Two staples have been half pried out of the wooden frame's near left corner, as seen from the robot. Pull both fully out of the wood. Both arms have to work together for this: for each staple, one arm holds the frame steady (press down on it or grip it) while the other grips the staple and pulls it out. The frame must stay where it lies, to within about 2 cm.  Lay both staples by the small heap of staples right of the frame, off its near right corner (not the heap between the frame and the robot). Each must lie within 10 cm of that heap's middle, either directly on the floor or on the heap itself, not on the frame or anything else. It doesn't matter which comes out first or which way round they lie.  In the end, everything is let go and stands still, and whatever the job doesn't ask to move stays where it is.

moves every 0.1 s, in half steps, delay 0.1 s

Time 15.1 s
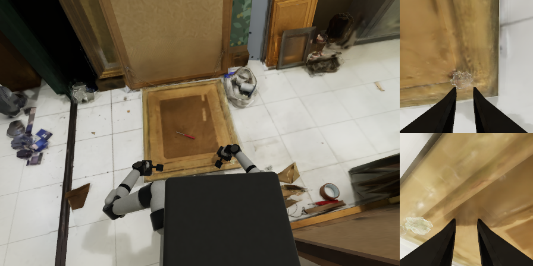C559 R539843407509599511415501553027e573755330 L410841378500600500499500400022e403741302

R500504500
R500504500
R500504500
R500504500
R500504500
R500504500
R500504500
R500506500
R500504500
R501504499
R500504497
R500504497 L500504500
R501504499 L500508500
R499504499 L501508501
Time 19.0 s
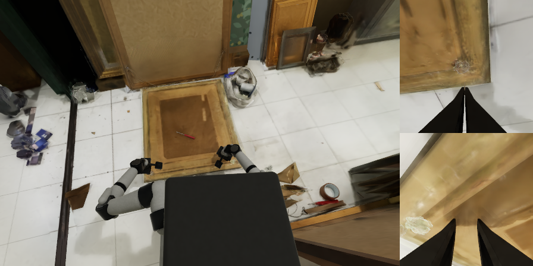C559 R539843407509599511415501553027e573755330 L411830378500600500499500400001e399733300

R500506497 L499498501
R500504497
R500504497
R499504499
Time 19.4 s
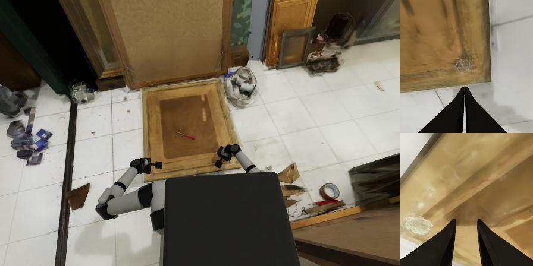C559 R539843407509599511415501553027e573755330 L411830378500600500499500400001e399734301

R501504499
R500504497 L514504508501504499499e504506504
R499504499 L556518529510514496499e516524515
R501504499 L617536557522530491499e532546530
R500506497 L684542577532546484499e549562544
R500506497 L737524588541558481499e565566559
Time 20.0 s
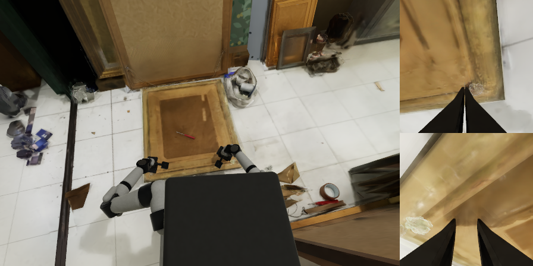C559 R539843407509599511415501553027e573755330 L426835384504600509486509401001e404738305

R500504497 L771498588546564478499e576558568
R500504497 L782474570546568478499e582546570
R500506497 L761458548542564479499e581532566
R499504499 L710452527535552484499e568520554
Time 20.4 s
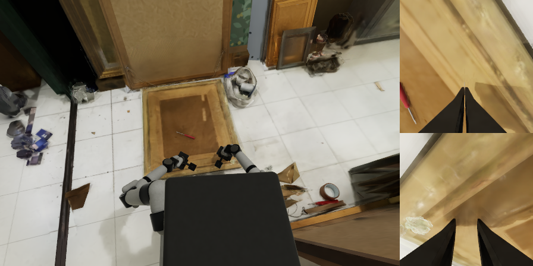C559 R539843407509599511415501553027e573755330 L478835397527591530449540424001e417749316

R501504499 L629464513522532491499e543510533
R501504499 L550486506510514498499e517502514
R500504497 L506504503
R500504497 L496504502
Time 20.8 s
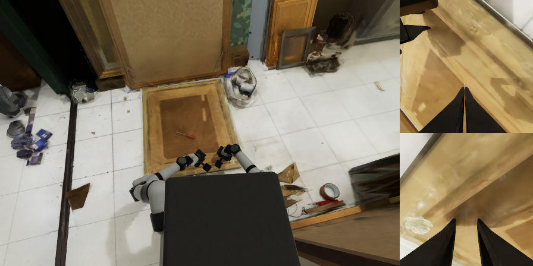C559 R539843407509599511415501553027e573755330 L501829400538585535439552441001e425751323

R500506497
R499504499
R500504497
R500504497
R499504499
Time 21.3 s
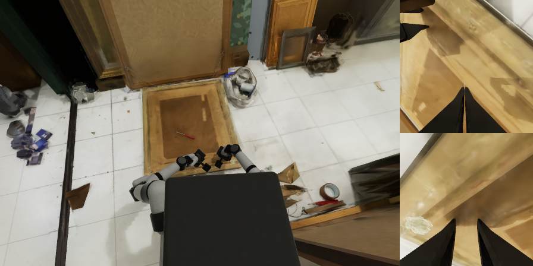C559 R539843407509599511415501553027e573755330 L501829400538585536438552441001e425751323

R501504499
R501504499
R500506497
R500506497
R501504499
R499504499
R500504497 L500512500
R500504497 L500524500
R499504499 L501530499
R501504499 L507528496
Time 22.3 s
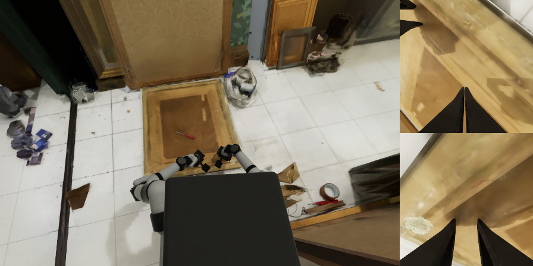C559 R539843407509599511415501553027e573755330 L500832400538585536437552442001e426752323

R500504497 L507530496
R500504497 L507530496
R500504497 L507524496
R501504499 L507518496
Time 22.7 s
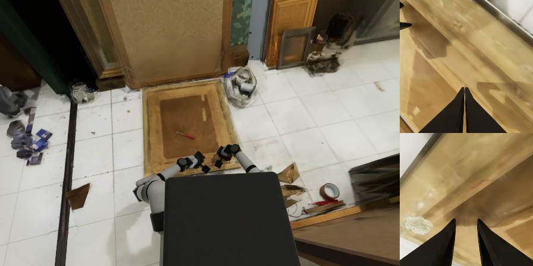C559 R539843407509599511415501553027e573755330 L500837400538585536437552442001e429754323

R501504499 L504512498
R500504497 L504508496
R499504499 L504504496500498497514
R499504499 L504504496499498499514
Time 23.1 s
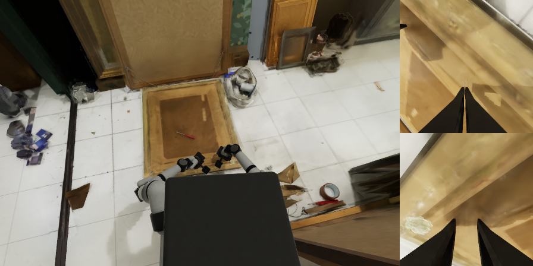C559 R539843407509599511415501553027e573755330 L500839400538585536437552442003e430755323

R500504497 L503504497499498499511
R500504497
R501504499
R500504500 L503502497
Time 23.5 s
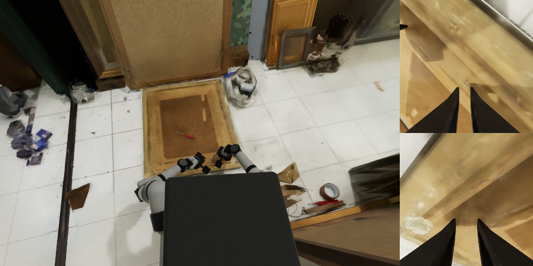C559 R539843407509599511415501553027e573755330 L501839400538585536438553442014e430755323

R500504497
R499494499 L500488500
R496480499 L497476500
R493470499 L494468500
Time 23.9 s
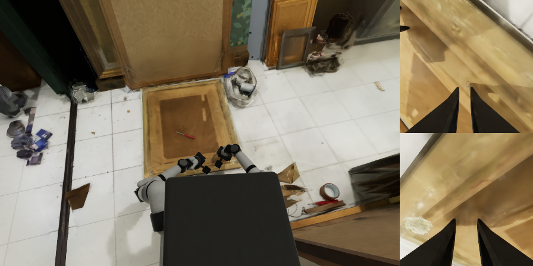C559 R539842407508599511415501553027e573755330 L502838400539585536438553442014e430755323

R499468499 L487470502
R504482498 L490480502
R497484497 L490480502
R491478495 L487478499
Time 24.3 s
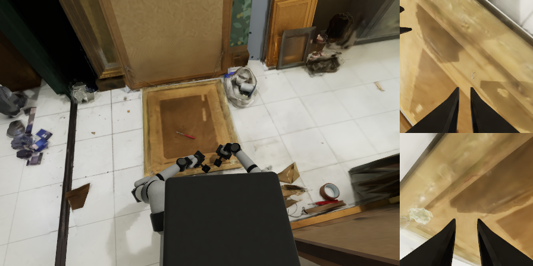C559 R537837407508599512415500553027e575754330 L500834400539584537439554442014e427753322

R486472497 L483472500
R489472497 L480470500
R496484496 L486482500
R499490499 L494492500
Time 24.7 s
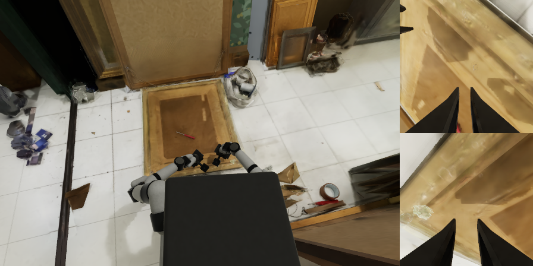C559 R535833407507599511415500553027e576754329 L498829400539584537439554442014e424751322

R501496499
hold
hold
hold
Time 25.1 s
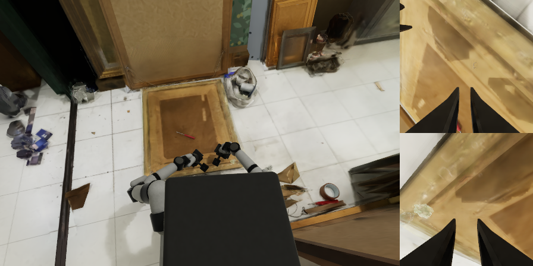C559 R535833407508599511415500553027e577753329 L498829400539585537439553442014e423750322

hold
hold
hold
hold
